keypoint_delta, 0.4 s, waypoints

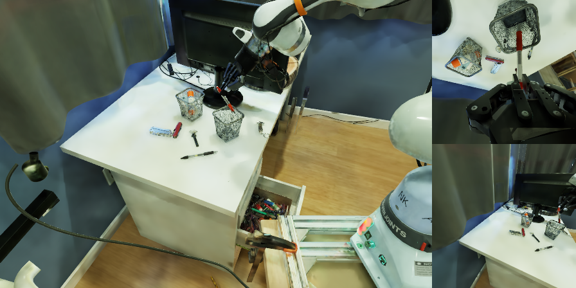R 20 496 784, -58 81 -12, 21 0 -98, 14. Camera 712, -1 69 72, 100 1 0

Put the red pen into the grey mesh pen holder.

R530572503466465480461465506
